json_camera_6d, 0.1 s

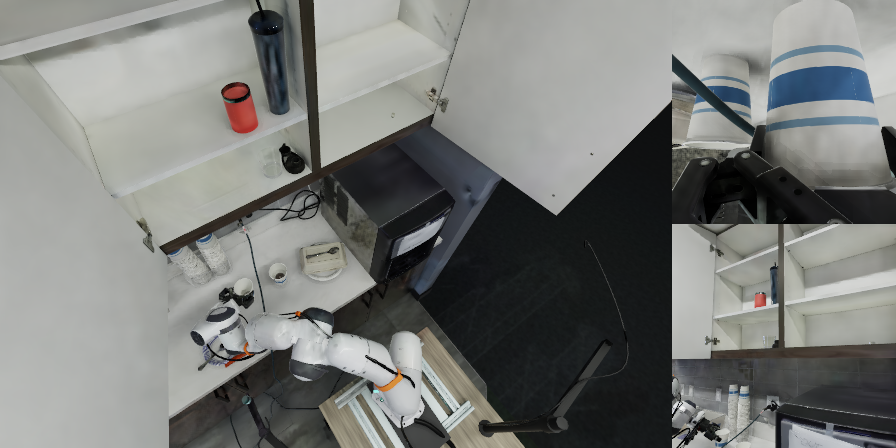R -423 302 1489, 25 -34 90, -95 -27 16, 81. Camera 1530, 0 -56 -83
{"arm": {"position": [-0.423, 0.302, 1.489], "rotation": [-0.191, 0.899, 0.395, -0.949, -0.272, 0.162], "gripper": 0.081}}

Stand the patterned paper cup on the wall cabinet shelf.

{"arm": {"position": [-0.405, 0.258, 1.422], "rotation": [-0.157, 0.902, 0.403, -0.957, -0.240, 0.162], "gripper": 0.081}}
